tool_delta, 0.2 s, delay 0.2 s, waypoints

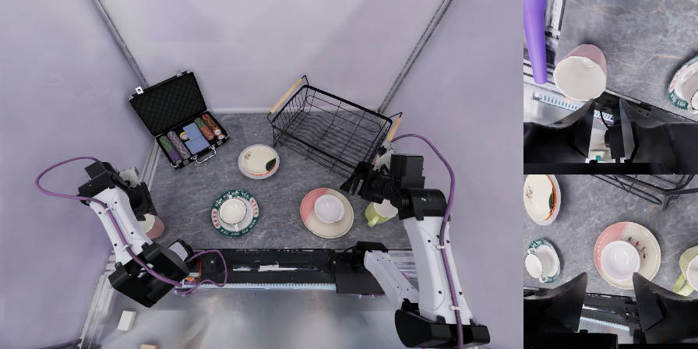R 273 639 306, -22 74 63, 92 38 -12, 64. L -398 690 244, -10 97 23, 90 -1 43, 33. Camera 851, -2 87 49, 100 3 0

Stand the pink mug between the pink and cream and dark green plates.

R499500500500500500501 L496497520498501499501
